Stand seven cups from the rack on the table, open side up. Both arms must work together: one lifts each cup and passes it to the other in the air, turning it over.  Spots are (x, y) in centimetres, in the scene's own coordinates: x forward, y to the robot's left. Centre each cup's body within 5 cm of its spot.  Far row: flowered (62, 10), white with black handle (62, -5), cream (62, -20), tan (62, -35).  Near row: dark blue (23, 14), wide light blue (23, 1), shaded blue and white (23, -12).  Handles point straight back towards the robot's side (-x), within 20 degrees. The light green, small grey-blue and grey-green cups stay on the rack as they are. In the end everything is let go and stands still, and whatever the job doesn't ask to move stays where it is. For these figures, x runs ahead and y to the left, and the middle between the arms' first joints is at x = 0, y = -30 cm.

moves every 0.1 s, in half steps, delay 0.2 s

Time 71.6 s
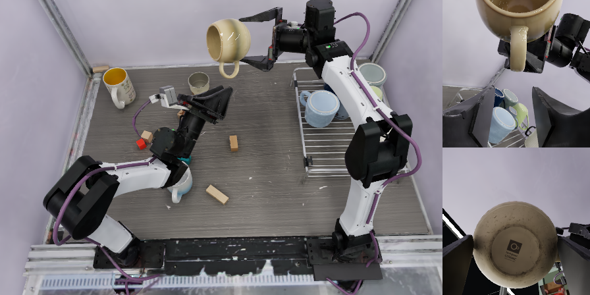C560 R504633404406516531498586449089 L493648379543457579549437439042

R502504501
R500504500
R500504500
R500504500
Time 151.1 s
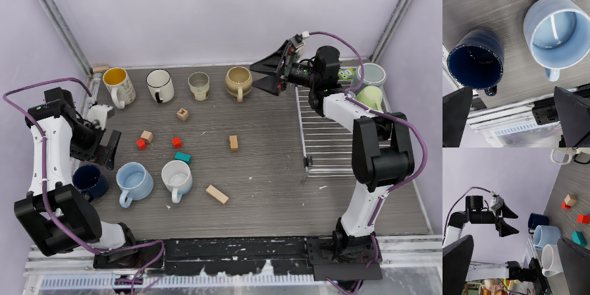C560 R513660400407502537512596525090 L402692347506597523596501471089

hold
hold
hold
hold
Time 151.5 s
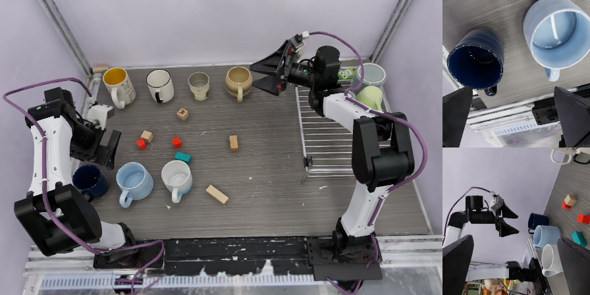C560 R513660400407502537512596525090 L402692347506597523596501471089

done
